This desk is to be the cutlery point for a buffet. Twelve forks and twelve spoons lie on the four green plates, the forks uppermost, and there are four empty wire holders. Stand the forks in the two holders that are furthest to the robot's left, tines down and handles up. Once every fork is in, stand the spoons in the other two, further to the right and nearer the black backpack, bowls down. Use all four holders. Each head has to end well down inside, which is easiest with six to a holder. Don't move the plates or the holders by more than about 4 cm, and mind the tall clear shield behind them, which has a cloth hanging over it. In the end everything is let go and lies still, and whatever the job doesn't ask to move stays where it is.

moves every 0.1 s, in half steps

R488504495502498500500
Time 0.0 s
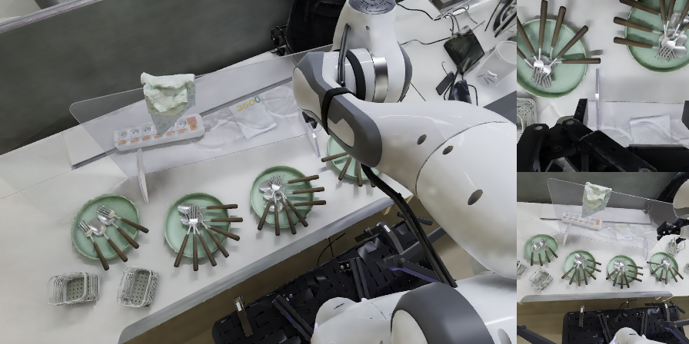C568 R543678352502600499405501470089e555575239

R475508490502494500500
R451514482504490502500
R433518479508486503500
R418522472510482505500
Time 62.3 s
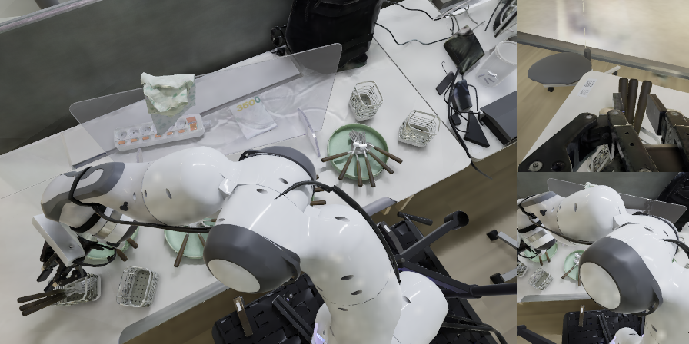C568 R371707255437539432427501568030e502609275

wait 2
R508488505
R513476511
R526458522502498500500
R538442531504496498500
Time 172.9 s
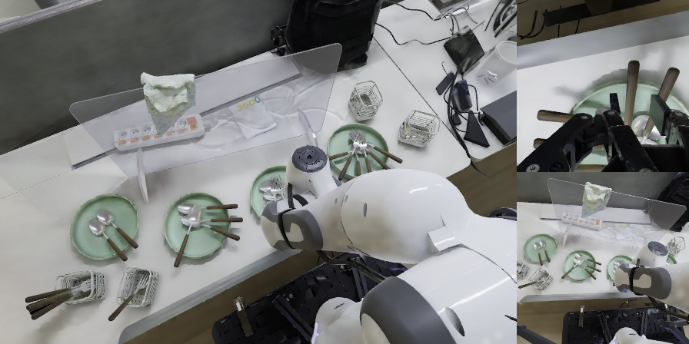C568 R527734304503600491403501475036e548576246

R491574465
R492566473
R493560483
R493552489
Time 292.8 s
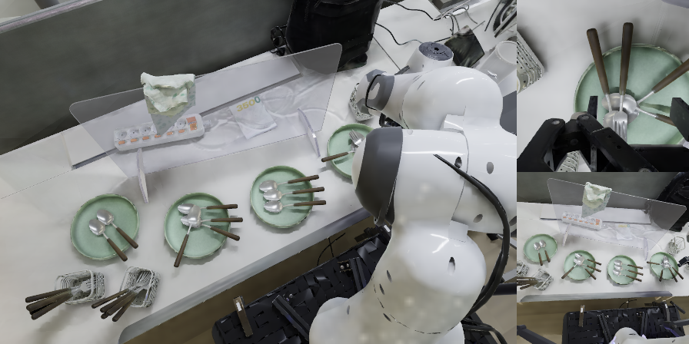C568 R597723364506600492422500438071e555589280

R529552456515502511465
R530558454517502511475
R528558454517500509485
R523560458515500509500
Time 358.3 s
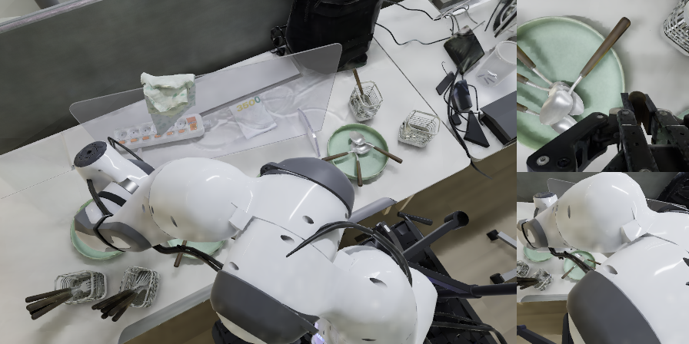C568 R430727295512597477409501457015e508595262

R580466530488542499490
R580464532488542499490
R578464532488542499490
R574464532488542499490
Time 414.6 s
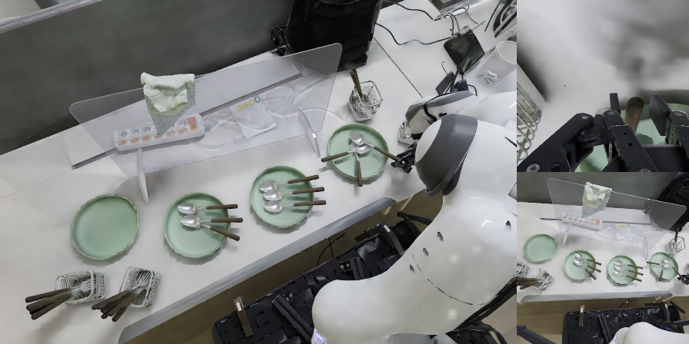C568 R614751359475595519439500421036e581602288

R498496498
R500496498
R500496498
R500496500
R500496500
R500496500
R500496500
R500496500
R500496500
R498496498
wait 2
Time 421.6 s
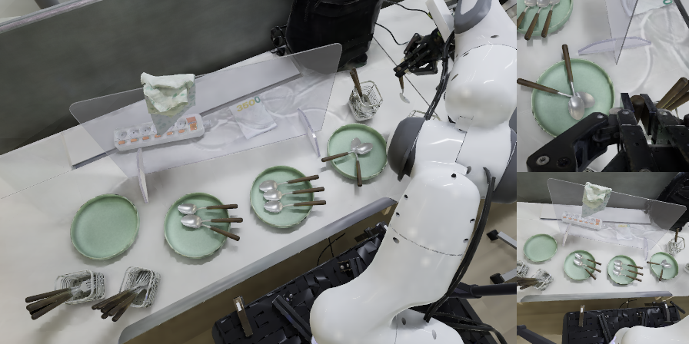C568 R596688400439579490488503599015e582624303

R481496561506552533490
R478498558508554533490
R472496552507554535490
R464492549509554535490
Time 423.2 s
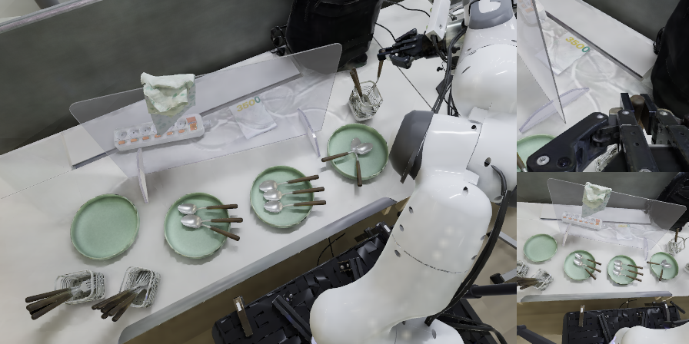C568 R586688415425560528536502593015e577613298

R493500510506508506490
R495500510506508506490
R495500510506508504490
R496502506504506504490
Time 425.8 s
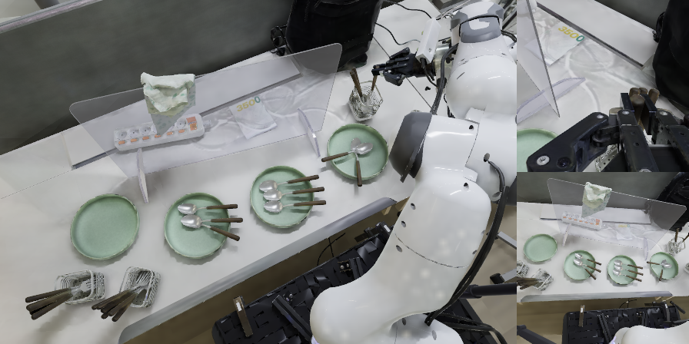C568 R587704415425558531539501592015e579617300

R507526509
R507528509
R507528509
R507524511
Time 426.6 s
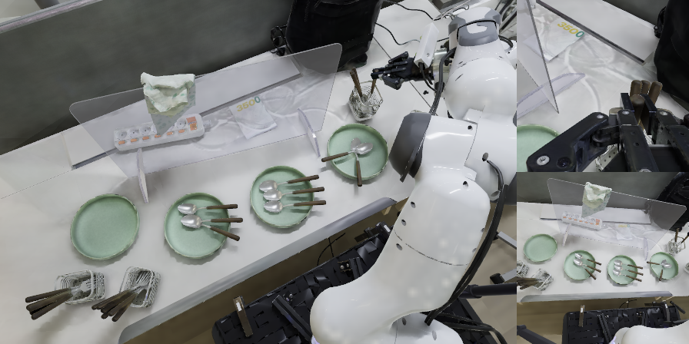C568 R587707414425558531539501592015e580618301

R505508512
R503508510
R503504508
R502502504
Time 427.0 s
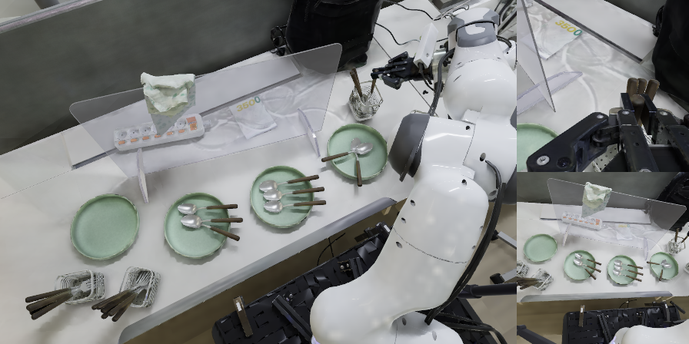C568 R588709416425558532539500592015e580620302

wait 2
R498496498
R498496496
R498498496
R498498496
R498498496
R498498496
R498498496
R498498496
R498498496
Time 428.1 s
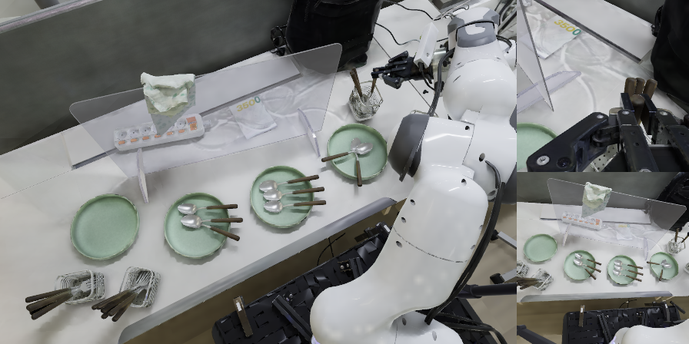C568 R588709416425558532539500592015e580621302

R498498496
hold
hold
hold
R498498498500500500515
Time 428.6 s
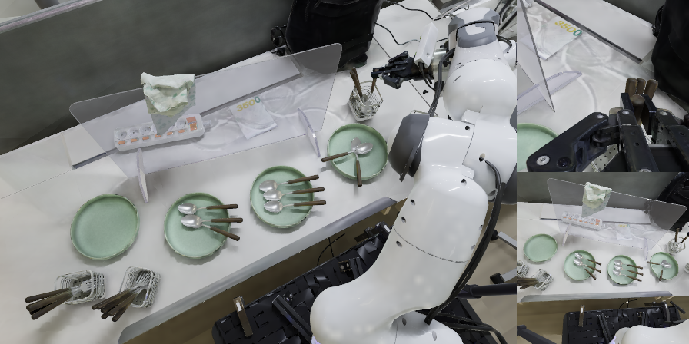C568 R588708416425558531539501592015e580621302

R498498498500500500515
R500498498500500500515
R500498498500500500507
hold
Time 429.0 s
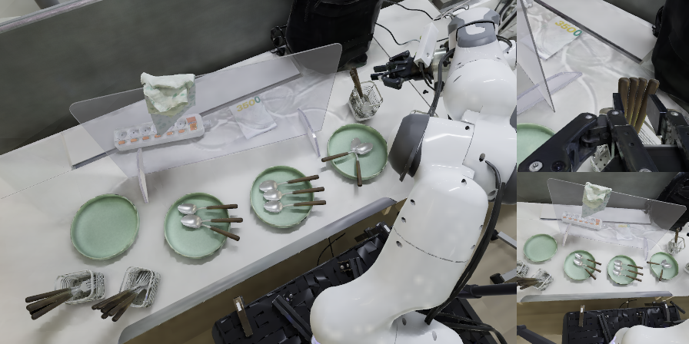C568 R588708416425558531539501592030e580621302

hold
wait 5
R504488496
R511476493
R519456485498498498500
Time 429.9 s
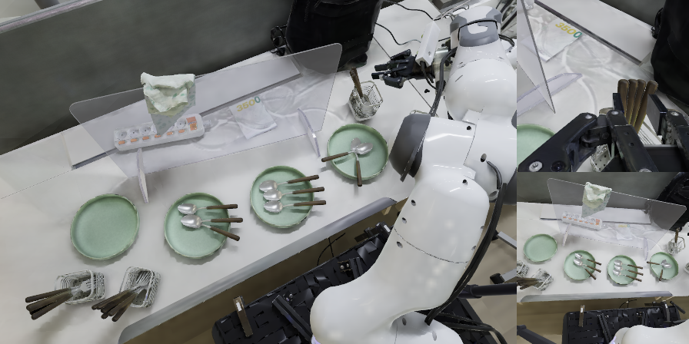C568 R589706416424557532539501592030e581620301

R526440476498496496500
R522444453493490483500
R511456433490482473500
R494484415487476465508
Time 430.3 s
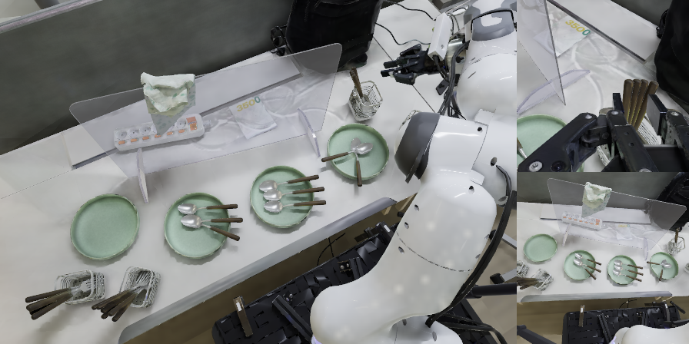C568 R592698410426562527534500594032e580614298

R479508408487472461508
R469526405489470457515
R469538405491470455509
R473540406495470454516
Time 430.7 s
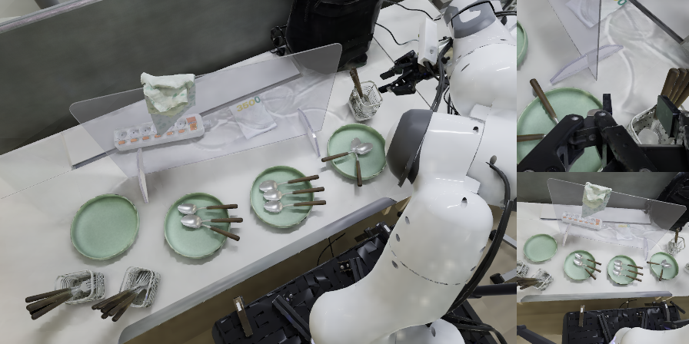C568 R588700397436576511521503598049e572605294

R477536404497468454509
R479530402502466452516
R481526402504466452509
R479522404506466450516
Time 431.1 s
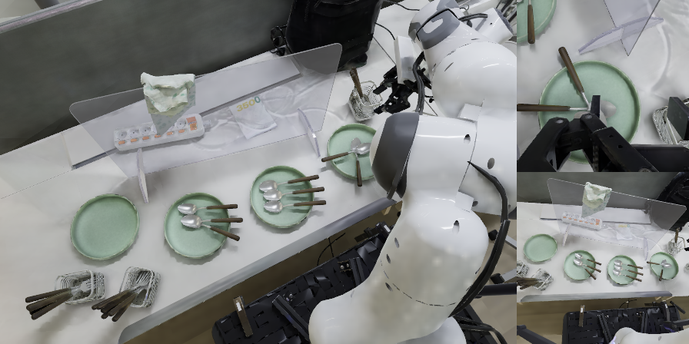C568 R584705385451587501509504600067e564597288

R477520406506466450509
R472518414508466448514
R470518420510468449507
R467518429512470449511
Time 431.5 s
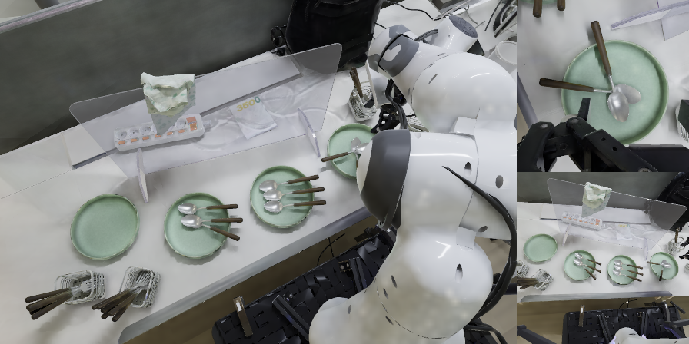C568 R579710371478597495491503600084e556588277

R465518437514472451505
R460520449516472451500
R457522459516474451500
R470512476515482465500
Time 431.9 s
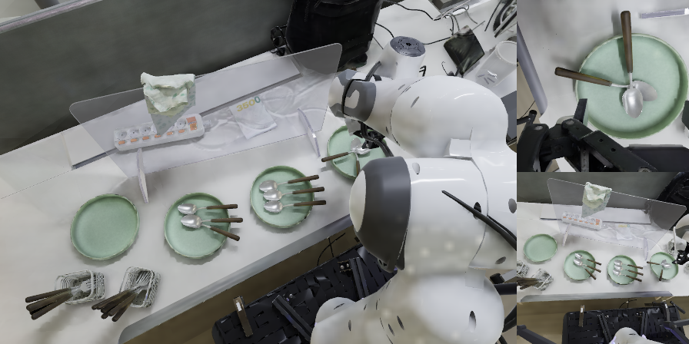C568 R572715362502600497478503598089e551583268

R471510488514484471500
R480508498514484473500
R484508503514484473500
R483506507514486479500
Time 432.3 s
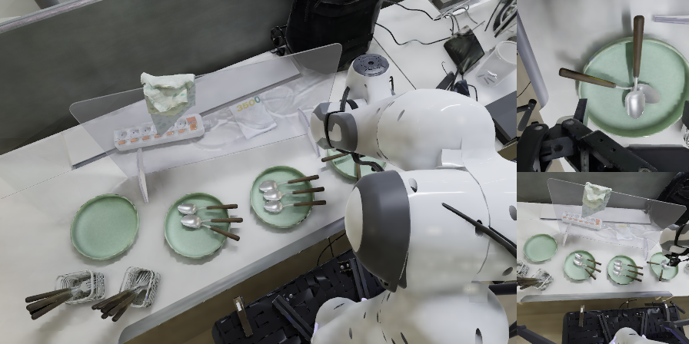C568 R567718358516599501472503596089e550581265

R483504511513488483500
R487502515513490485500
R491500517511490487500
R491498517511492487500
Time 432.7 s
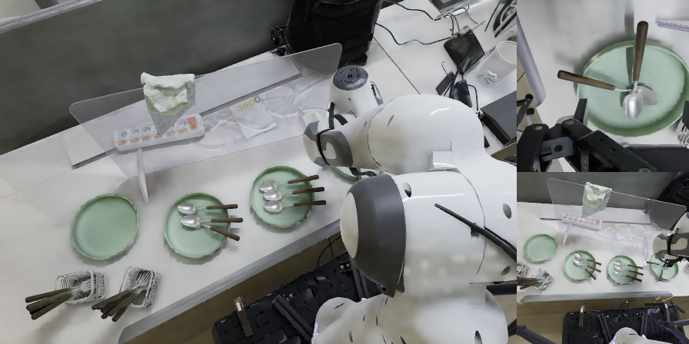C568 R565720357523597505468503595089e548581264

R495496520509492491500
R492498521509492491500
R492498521511492491500
R494498524509494491500
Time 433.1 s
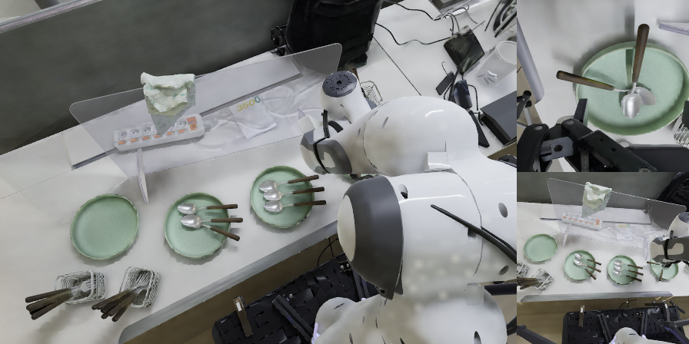C568 R563721356527596507466503594089e547581264

R496496522509494493500
R500494524506496496500
R504494526506496496500
R506494527506496498500
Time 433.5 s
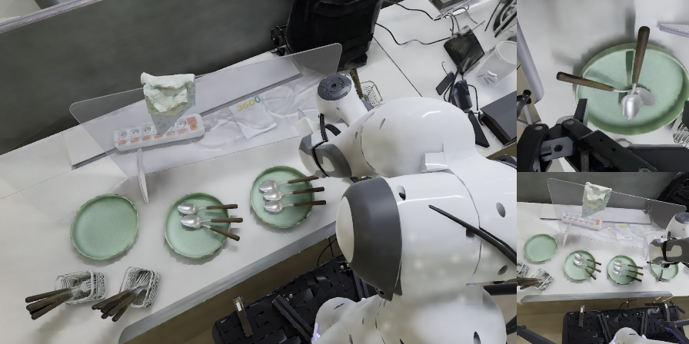C568 R562721356528596508465503594089e547581264

R504494526506496498500
R504494522504496498500
R503496518
R501498514
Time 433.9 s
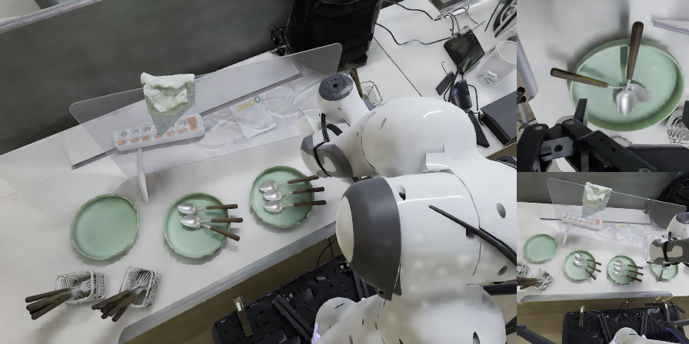C568 R563720358528595511464500593089e547581264

R501500512
R501502508
R504504504
R504504502
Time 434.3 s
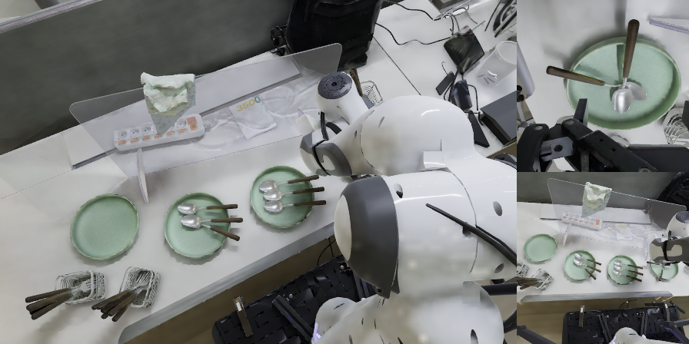C568 R563720359528595511464500593089e547582264

R502504500
hold
hold
hold
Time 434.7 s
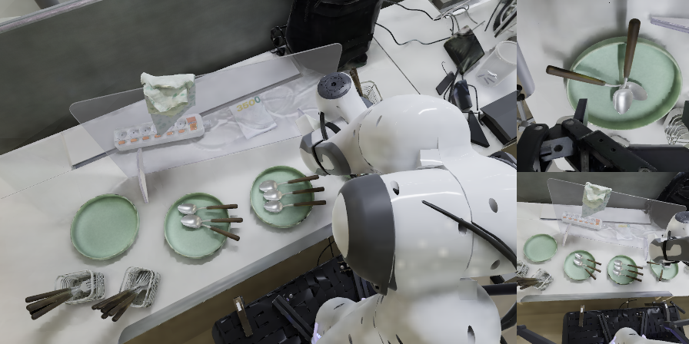C568 R563721359529595511464501593089e546582265

hold
R492516499500500500460
R484534499500500500460
R474558498500500500460
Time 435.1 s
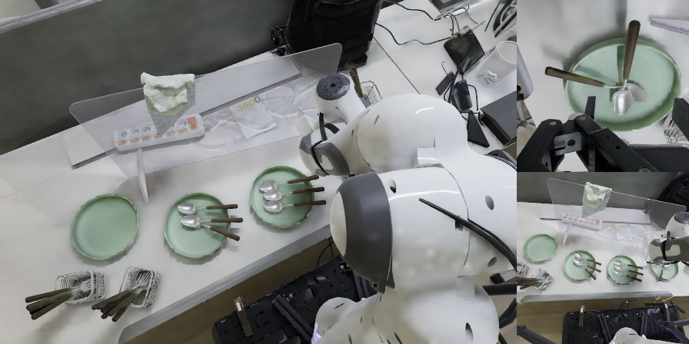C568 R562722359529595511463501593070e545583267

R466576497500502500460
R462588497500504500462
R462592497502506502472
R468588502502506502483
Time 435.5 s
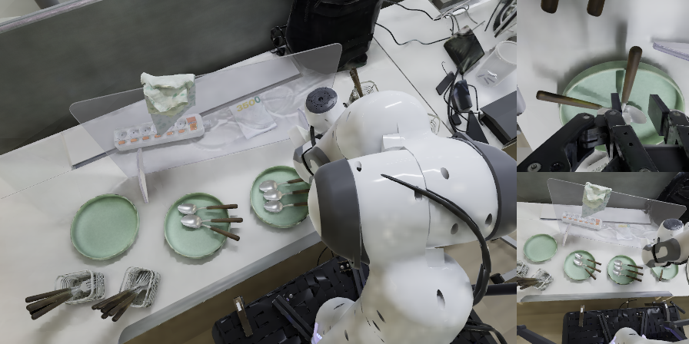C568 R558734359529595511461501592030e540587274

R474580504502508502493
R480568504502508502500
R484546505502508502500
R488538505502508502500
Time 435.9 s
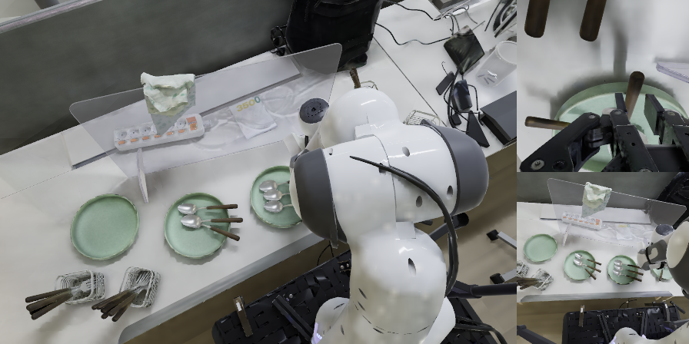C568 R556743359529595511461501592026e536592280

R488530503502508502500
R488528503502508502500
R488528501502508502500
R488526501502508502500
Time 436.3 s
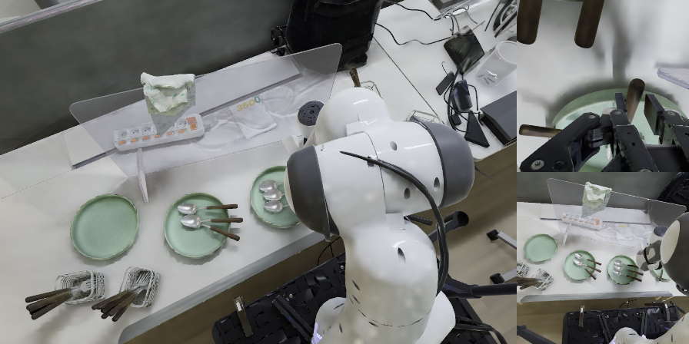C568 R556746359530595511461502592026e534595283

R490526501502508504500
R490526501502508504500
R492526499502506504500
R492520499502506504500
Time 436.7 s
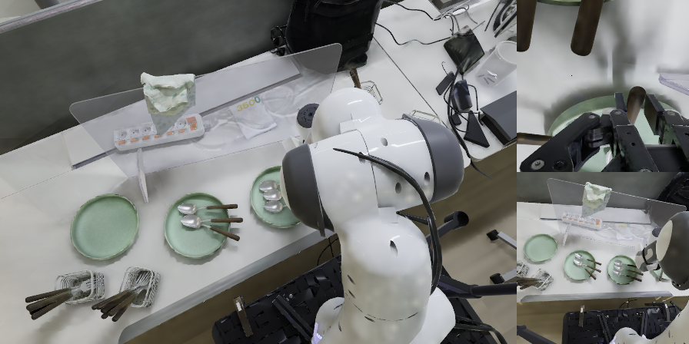C568 R556749359530595511461502592026e533596285

R492514499502506504500
R492510499502508504500
R492506499502508504500
R492506499502508504500
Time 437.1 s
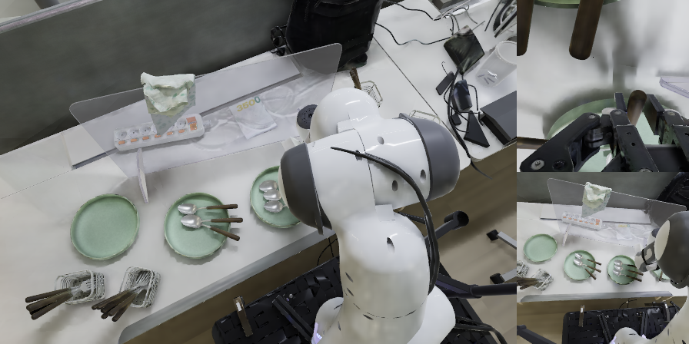C568 R556750359530595511461502592026e533597285

R492504499502506504500
R496504500
hold
hold
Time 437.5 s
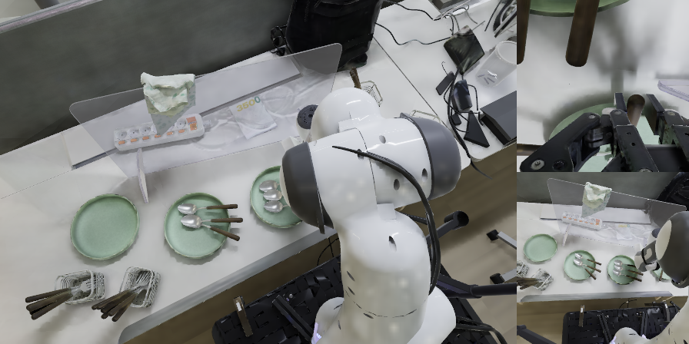C568 R555750359528595511464500593026e533597286

hold
hold
hold
R498500500500500498474
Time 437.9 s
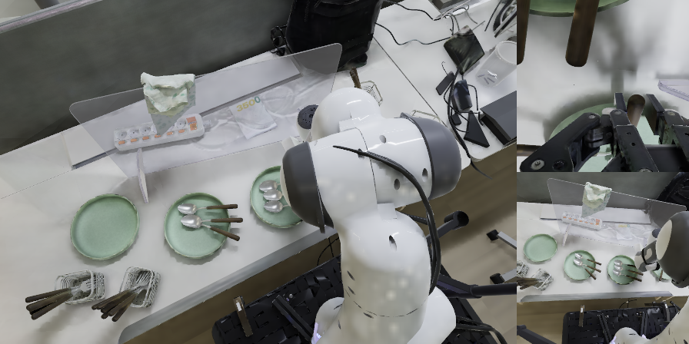C568 R555751359528595511464500593024e533597286

R500500500500500498474
R500500500500500498478
R500500500500500498485
R500500500500500498485
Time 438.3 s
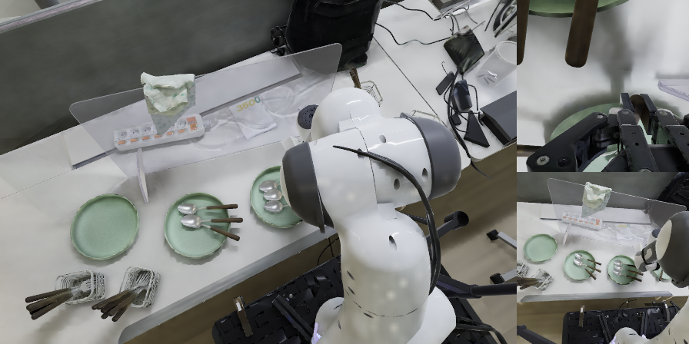C568 R555751359528595511464500593015e533597286

R500500500500500498485
R500500498
hold
hold
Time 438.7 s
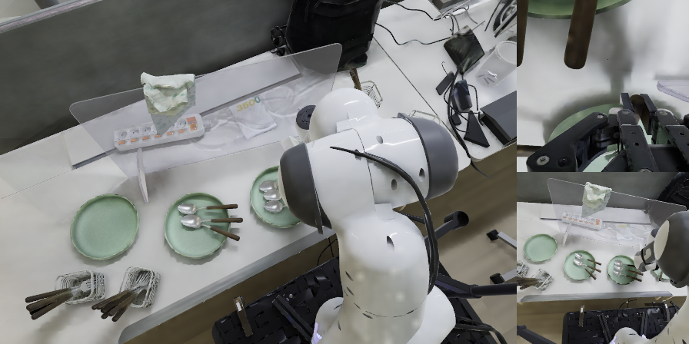C568 R555751359529595511464500593015e533598286

hold
R502492498
R502482498
R502468498
R504452498
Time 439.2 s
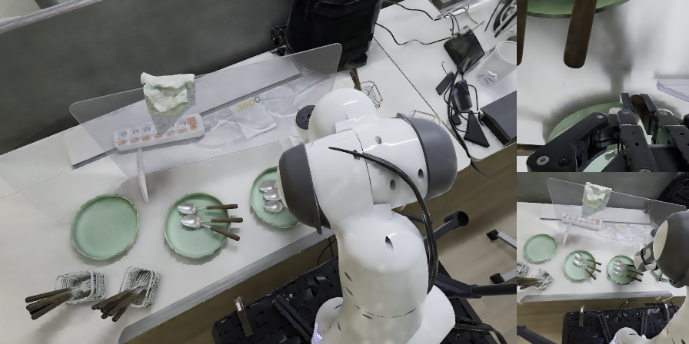C568 R555750360529595511464500593015e533597285

R508428499498500504490
R510408497495502508490
R524396496493504517490
R537390493488506529490
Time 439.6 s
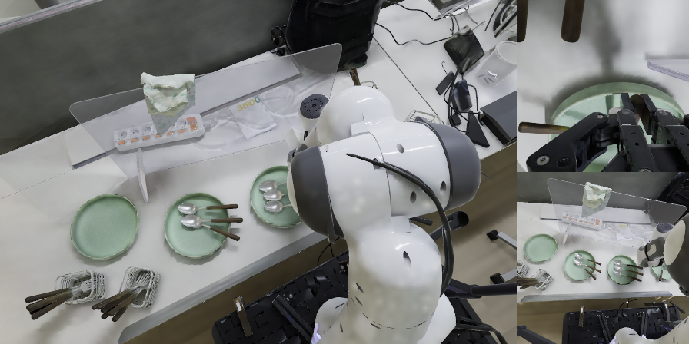C568 R557742361527596510467500595015e537593281

R553394494485510539490
R562398497485510545490
R564404505486512549490
R557408512488512551490
